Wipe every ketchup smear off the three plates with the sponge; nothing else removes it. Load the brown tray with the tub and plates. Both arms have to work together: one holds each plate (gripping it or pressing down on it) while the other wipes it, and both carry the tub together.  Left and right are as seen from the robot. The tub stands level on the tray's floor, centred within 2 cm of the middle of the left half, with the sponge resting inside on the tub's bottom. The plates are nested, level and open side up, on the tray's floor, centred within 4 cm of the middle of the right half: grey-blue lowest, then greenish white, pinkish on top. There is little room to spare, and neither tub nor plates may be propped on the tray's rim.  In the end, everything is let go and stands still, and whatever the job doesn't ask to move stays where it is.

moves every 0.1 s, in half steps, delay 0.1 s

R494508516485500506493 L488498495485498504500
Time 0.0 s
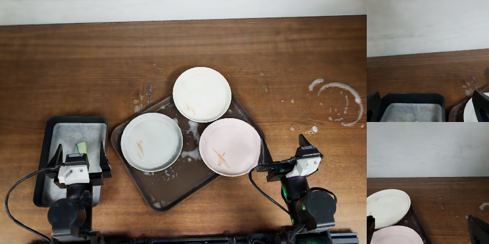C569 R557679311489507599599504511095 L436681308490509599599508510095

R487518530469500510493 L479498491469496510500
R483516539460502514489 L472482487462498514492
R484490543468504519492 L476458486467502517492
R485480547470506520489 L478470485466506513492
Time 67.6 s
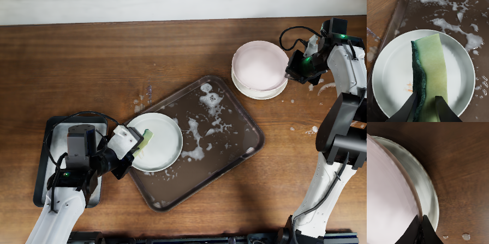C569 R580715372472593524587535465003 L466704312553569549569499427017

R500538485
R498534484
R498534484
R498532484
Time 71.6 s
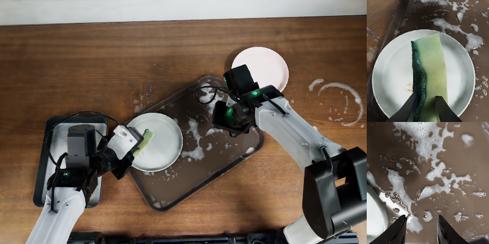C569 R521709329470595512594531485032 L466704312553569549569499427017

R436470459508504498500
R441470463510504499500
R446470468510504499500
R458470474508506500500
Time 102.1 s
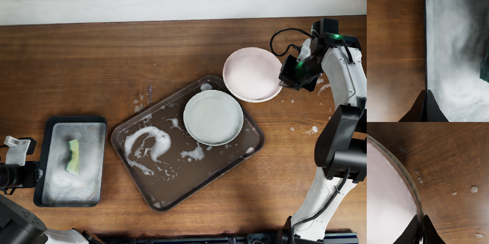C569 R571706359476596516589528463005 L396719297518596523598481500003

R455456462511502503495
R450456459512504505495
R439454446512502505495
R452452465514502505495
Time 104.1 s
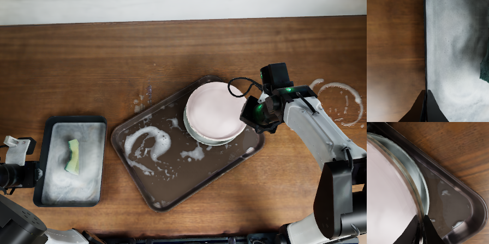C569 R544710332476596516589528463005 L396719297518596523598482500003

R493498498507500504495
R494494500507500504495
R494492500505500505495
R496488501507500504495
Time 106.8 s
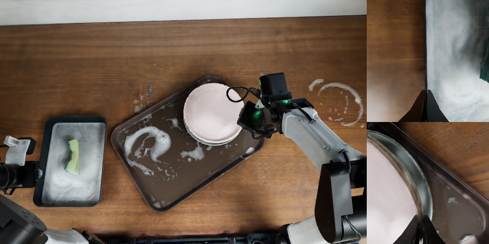C569 R542715333472593523587535465005 L396719297518596523598482500003

R499532496492500500495
R499530496492500500495
R501526496494500500495
R501522496494500500495
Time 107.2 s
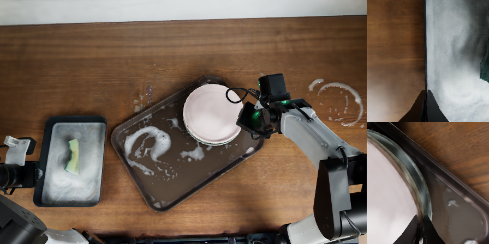C569 R541717333471593523587535465005 L396719297518596523598482500003

R500522494493500498495
R500520494493500498495
R500520494493500498495
R503518495494500500495
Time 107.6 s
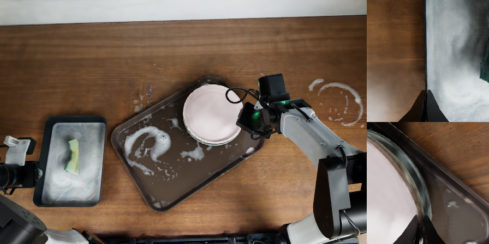C569 R541718333471593522587535465005 L396719297518596523598482500003

R501510498
R500504498
hold
hold
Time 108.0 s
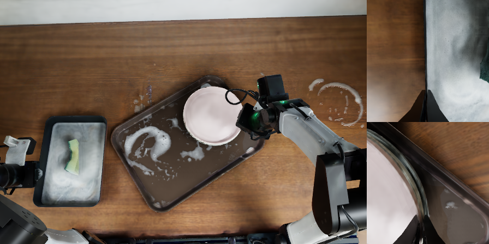C569 R542719332471594520587534465005 L396719297518596523598482500003

R500502500500500500524
R500502500500500500524
R502502500500500498516
hold
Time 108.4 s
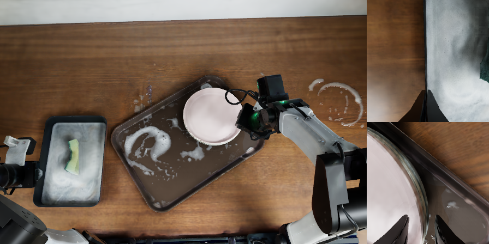C569 R541719332471593520587535465028 L396719297518596523598482500003

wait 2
R504500501
R504500501
R503490503
R502480508
R499460511
R497436521
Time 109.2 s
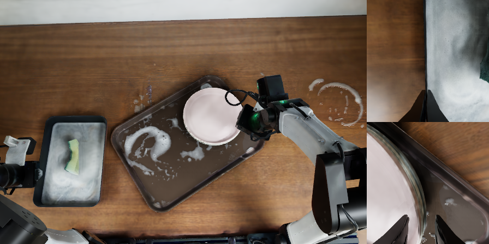C569 R541719331471594518587533464028 L396719297518596523598482500003

R478412518510500498500
R455394511514498498500
R431410503518496497500
R418432502522496496500
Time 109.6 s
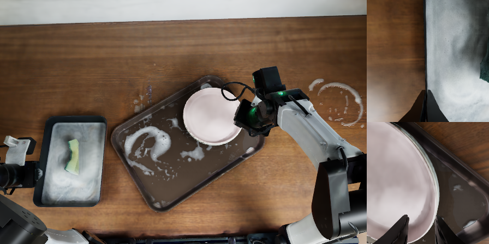C569 R537710331473595516588531465028 L396719297518596523598482500003

R420458496519498493500
R420468496517500494505
R422468495519502493505
R423466497519502495500
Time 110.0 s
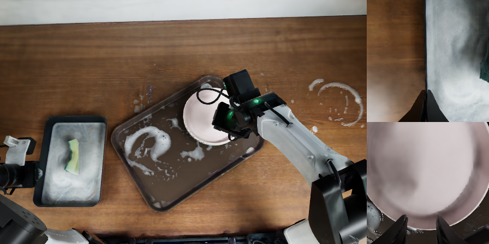C569 R523707328475595519592530473031 L396719297518596523598482500003

R423466499519502495500
R422466501519502495500
R420472504519502495500
R418480502517502496500
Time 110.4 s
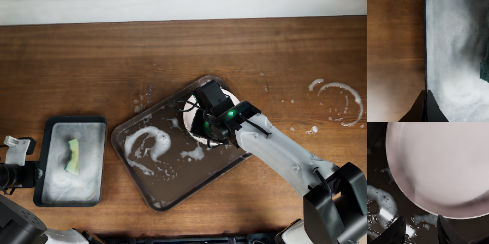C569 R509705325477594525594528479032 L396719297518596523598482500003

R419486500515502494505
R419484500515502494505
R418480500517502494500
R419480498517502494500
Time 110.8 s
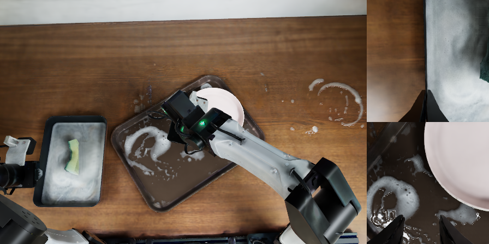C569 R495705322479593529595526484036 L396719297518596523598482500003

R421482498515502494500
R422484495515502492500
R422486495515500492500
R420486494515500494500
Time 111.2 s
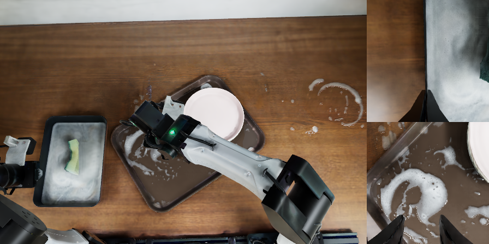C569 R481704320482592534597523488036 L396719297518596523598482500003

R420484494515500494506
R420484494515500494506
R420484494515500494500
R418484494517500494500
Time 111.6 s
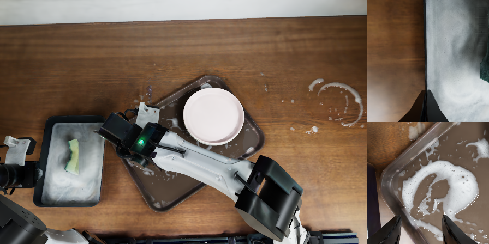C569 R467704317484591538598520493042 L396719297518596523598482500003

R418484494517500494500
R418484494517498494500
R421500498515498494500
R422514503515498496500
